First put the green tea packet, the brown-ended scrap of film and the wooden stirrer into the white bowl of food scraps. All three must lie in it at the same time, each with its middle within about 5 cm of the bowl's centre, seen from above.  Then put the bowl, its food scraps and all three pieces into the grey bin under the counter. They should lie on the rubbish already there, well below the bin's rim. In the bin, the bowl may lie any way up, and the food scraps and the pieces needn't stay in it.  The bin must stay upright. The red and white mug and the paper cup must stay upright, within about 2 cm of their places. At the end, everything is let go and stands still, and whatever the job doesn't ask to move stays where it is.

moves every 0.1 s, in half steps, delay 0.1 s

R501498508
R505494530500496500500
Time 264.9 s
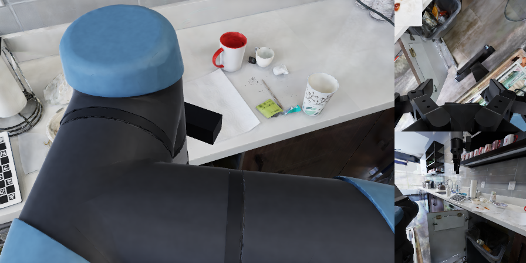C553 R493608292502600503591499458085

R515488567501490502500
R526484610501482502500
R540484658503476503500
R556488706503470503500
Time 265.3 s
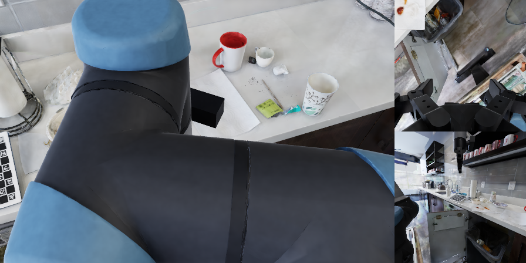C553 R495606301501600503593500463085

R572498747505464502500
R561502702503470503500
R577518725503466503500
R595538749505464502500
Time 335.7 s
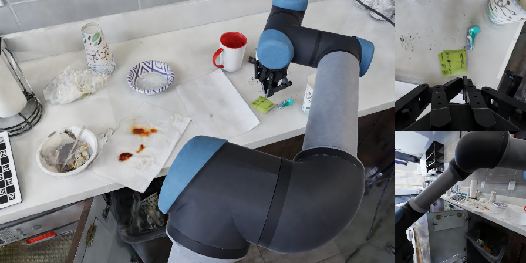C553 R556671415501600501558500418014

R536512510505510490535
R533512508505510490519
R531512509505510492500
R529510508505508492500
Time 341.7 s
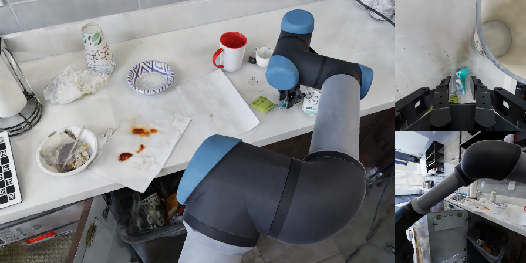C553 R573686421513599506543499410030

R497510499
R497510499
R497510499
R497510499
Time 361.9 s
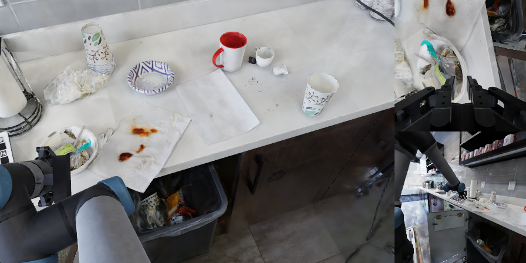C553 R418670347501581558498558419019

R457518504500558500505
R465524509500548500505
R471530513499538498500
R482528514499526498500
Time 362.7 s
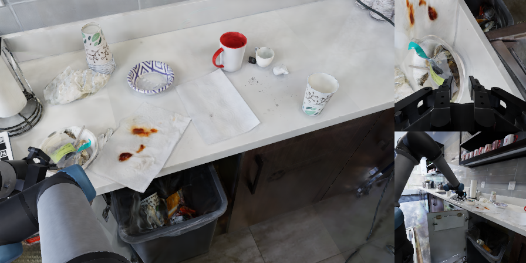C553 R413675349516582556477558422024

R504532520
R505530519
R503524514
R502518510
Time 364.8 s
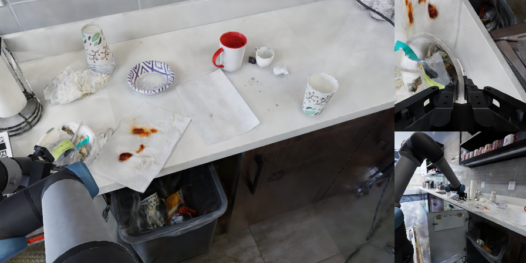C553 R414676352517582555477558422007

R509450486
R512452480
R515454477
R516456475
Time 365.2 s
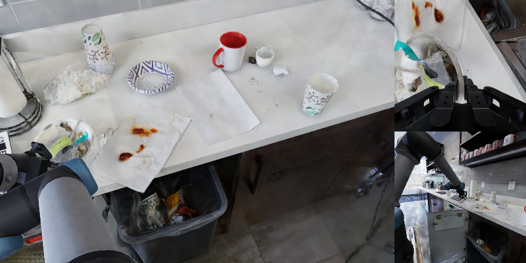C553 R415670350517582555477558422007

R515462477
R510472481
R508480486
R505488492
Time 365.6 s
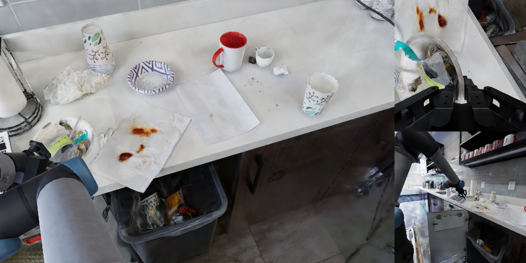C553 R417667348517582555477558422007

R502492493
R502494495
R500496496
R500496496
hold
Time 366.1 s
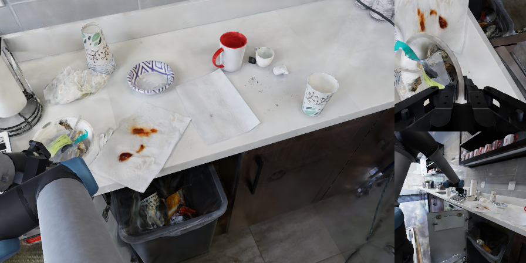C553 R417666348517582556477558422007

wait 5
R505502502
R524500506497498499493
R550500508493496498493
R584500512489492498493
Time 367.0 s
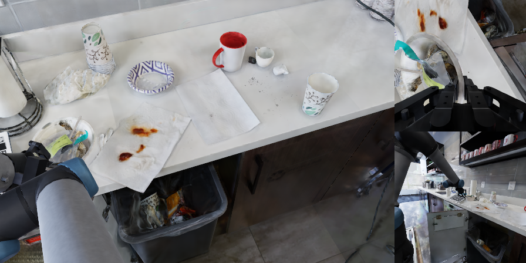C553 R418666347517582555478558421007

R620498511484488498493
R652498510481484496493
R679498501478482498493
R700500491478478500493
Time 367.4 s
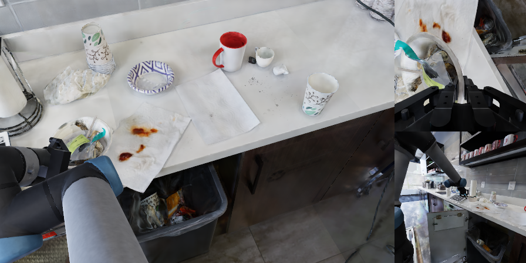C553 R433666349515585550483552417007

R714502477477474501493
R721506461478472504493
R723508445481468505493
R717510429484466508493
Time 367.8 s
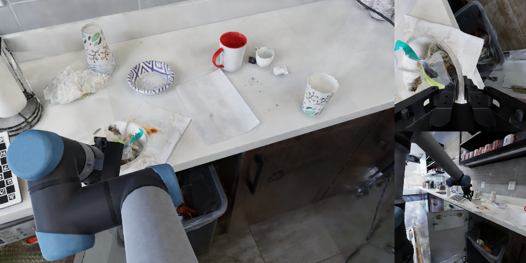C553 R459666346510590543492543410007

R705514416489464511493
R688518405494464511493
R668520398500464511493
R647524393504464511493
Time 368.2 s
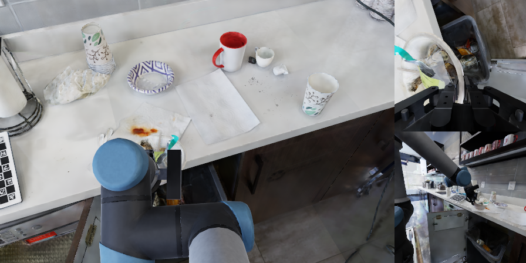C553 R483668335500592539504539408007

R627526395511466511493
R606528398514468509493
R588528406518470508493
R570528415519472505493
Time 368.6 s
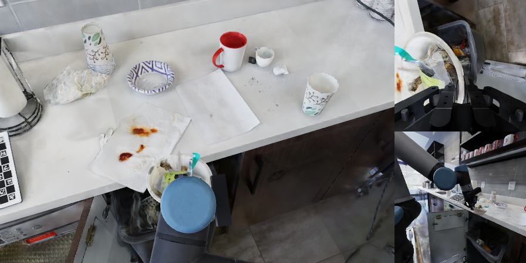C553 R498671323490590541515542411007

R555526427520474503493
R543526438522478502493
R532522451520482501493
R524520463517486500493
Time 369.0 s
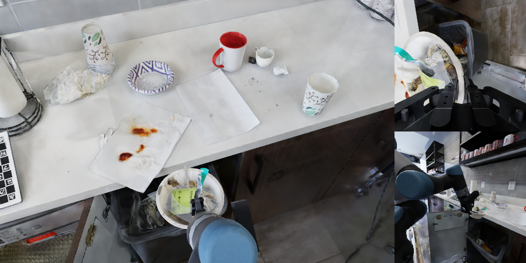C553 R505674314484587548523550417007

R516514475513490499493
R511508485508494499493
R506504493
R503502497
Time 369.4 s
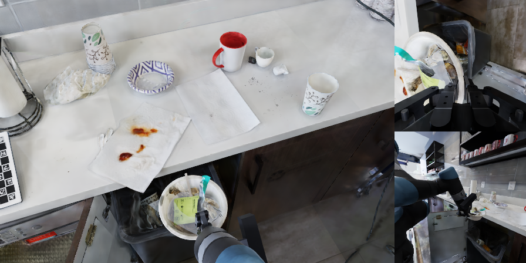C553 R507675311483584551527554420007

hold
hold
hold
hold
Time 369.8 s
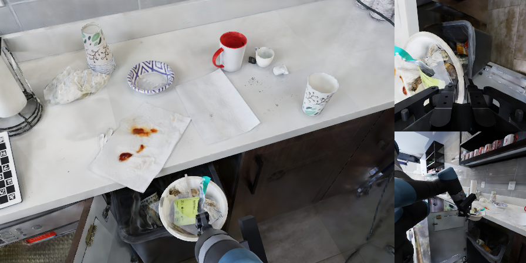C553 R507675310483584552527554421007

hold
R501504504
R504512509
R507528519498500501493
R509548529496500500493
R511572539494500500493
R510594543493500498493
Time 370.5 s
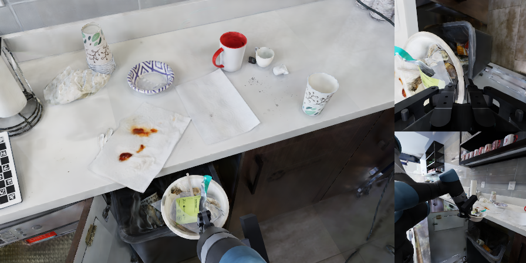C553 R508680314483584551527554420007

R507614546491500499493
R502630544490500497493
R495644536490500497493
R489652528490500497493
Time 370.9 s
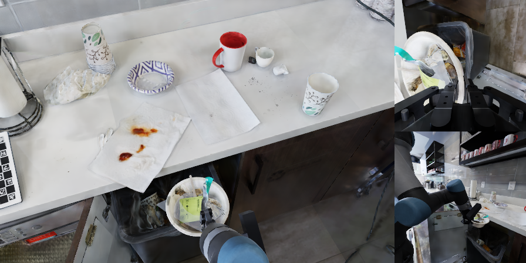C553 R509693319483586548527551418007

R483656517492500497493
R478652504492500497493
R474642495492500497493
R473626487492500497493
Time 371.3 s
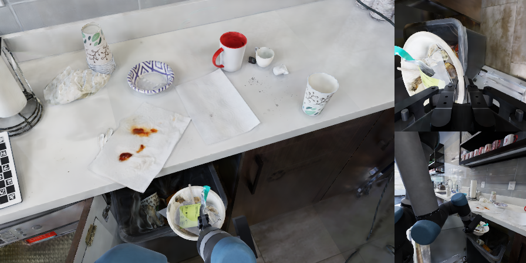C553 R507711321484588546528548417007

R475604484494500496493
R479578485
R487550488
R491530493
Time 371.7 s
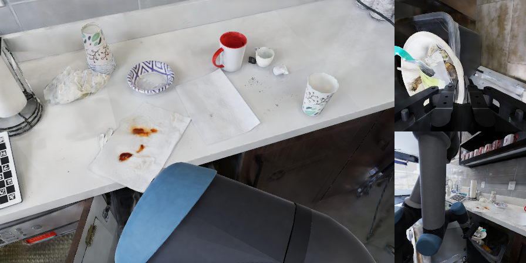C553 R505722319486589544528546416007

R494516496
R497510497
R497506497
R497504499
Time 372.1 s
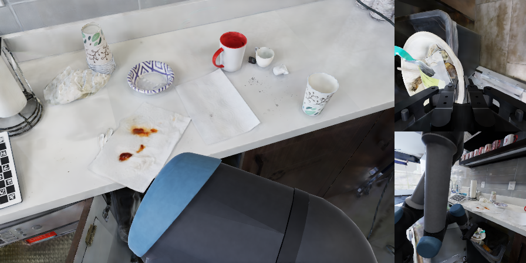C553 R504724319486589544528546416007

hold
hold
hold
hold
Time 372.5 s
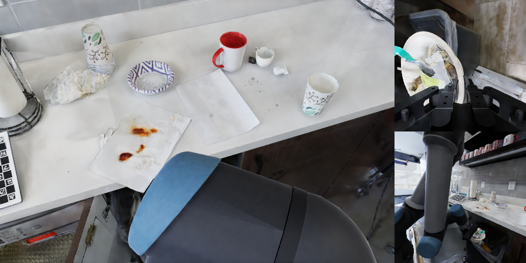C553 R504724319486589543529545416007

hold
R503504507
R505516528
R506536560498500501493
R504560599
R500588637496500501493
R491614671496500500493
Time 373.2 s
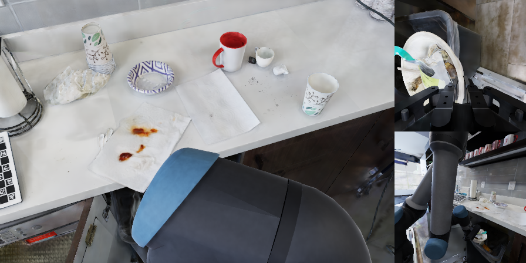C553 R505729327486589543528545415007

R479638695
R463658710495500498493
R465628664
R452638664
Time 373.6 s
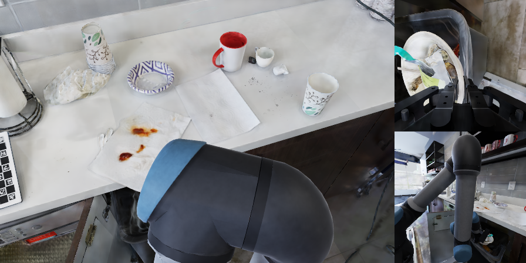C553 R502746350486590541529543415007

R438646659496500500493
R420662664
R408670660
R401668644
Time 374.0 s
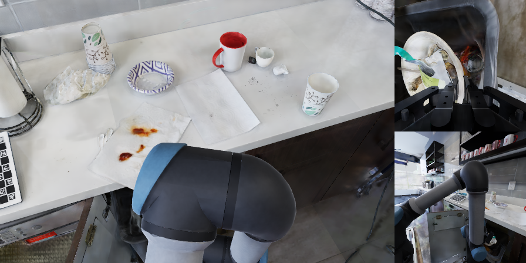C553 R493766372486591540529542414007

R403654621497500499493
R414630594
R435596564
R458564540
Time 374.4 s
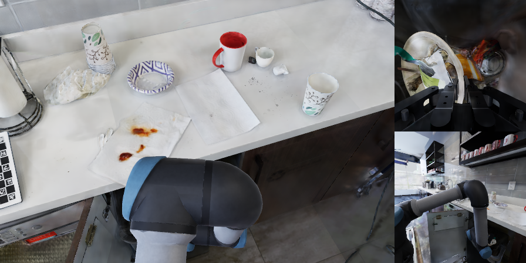C553 R484780384487591539529541414007

R476538520
R487520510
R495510504
R498506501
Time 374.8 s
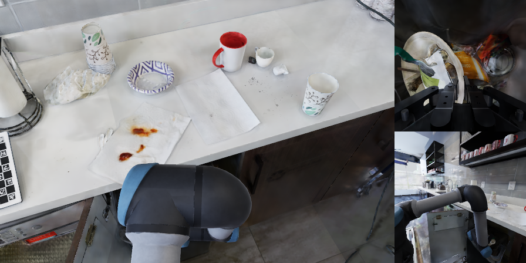C553 R481785387487591539529541414007

hold
hold
hold
hold
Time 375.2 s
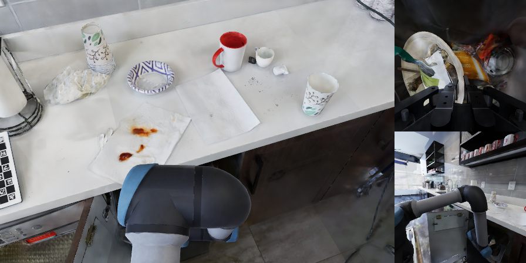C553 R481785386487591539529541413007

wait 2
R501510497495500498493
R502520495490500497493
R502526495490500497493
R500526496492500497493
R501526497495500498493
R499524498
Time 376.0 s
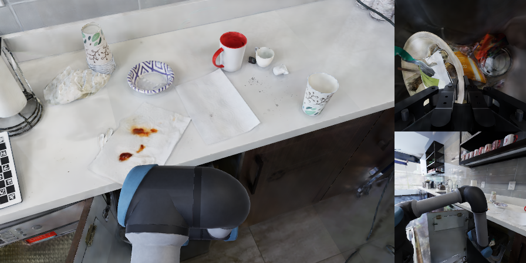C553 R481788386488593535529537412007

R499518498
R500512500
R500508500497500499535
R500504500498500501535
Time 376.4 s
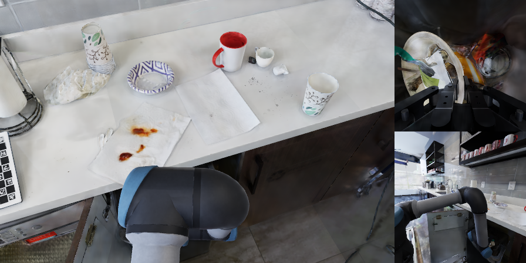C553 R481790386488593534529536412007

R498502501500500500535
R498500501500500500535
R498500501500500500526
R498498501500500500511
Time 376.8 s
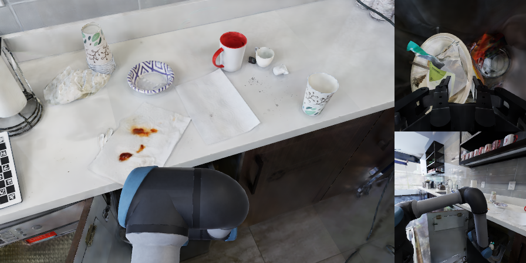C553 R481791386489593534529536411042

R499486498503500501500
R501476497
R502464495507500502500
R503458497507500502500
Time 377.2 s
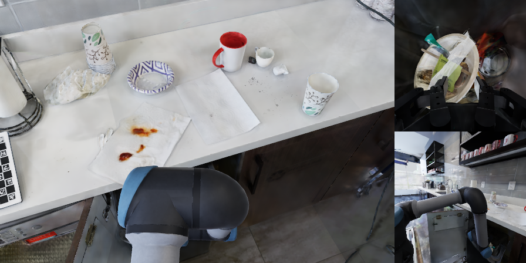C553 R481790385488593534529536412042

R505452496510500503500
R506448498510500503500
R506444498510500503500
R506450498510500503500
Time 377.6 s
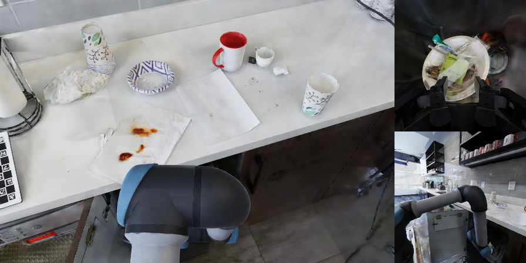C553 R481784384487592538529540413042

R506460500507500502500
R504472500
R505480502
R504486505
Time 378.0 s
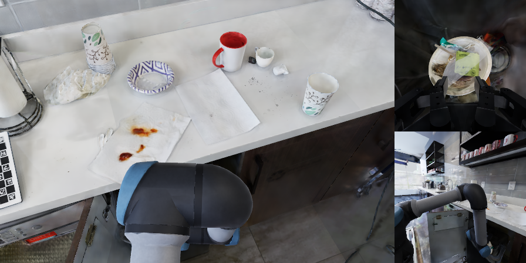C553 R481781383487591539529541414042

R504488505
R504490505
R504490505
R503492503
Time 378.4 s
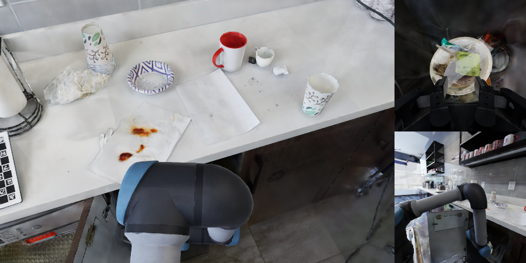C553 R481781384487591540529542414042

R501496502
hold
hold
hold
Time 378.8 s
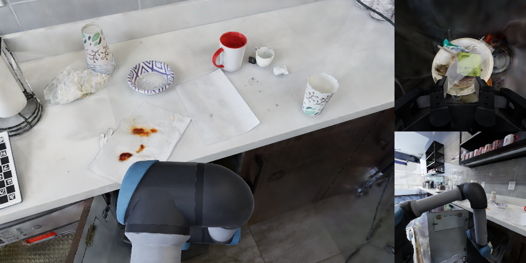C553 R482780384487591540529542414042

hold
R504496494
R515476479
R532446455501500502500
R551408427503500503500
R566374393505500502500
R573346362508500503500
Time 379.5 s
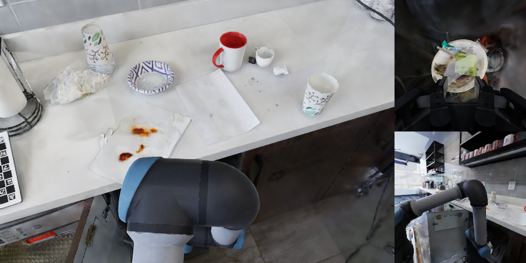C553 R486773378486590541529543414042

R575326334508500503500
R557362364505500502500
R548358348507500502500
R540358338507500502500
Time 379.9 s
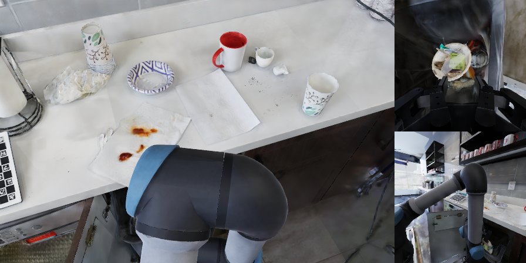C553 R494754361485589543528546416042

R533354326507500502500
R524360325507500502500
R516378342507500502500
R508408377
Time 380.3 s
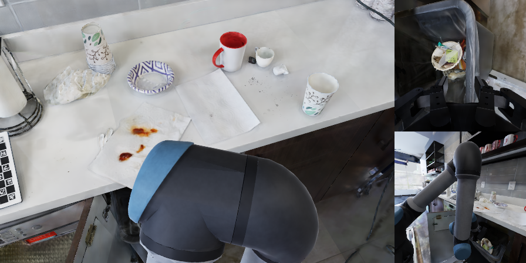C553 R498737341484588546528548417042

R504440417
R500464451
R501482474
R499492487
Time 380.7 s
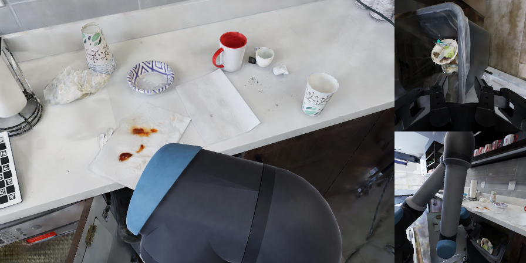C553 R498730331484587547528550418042

R500496496
hold
hold
hold
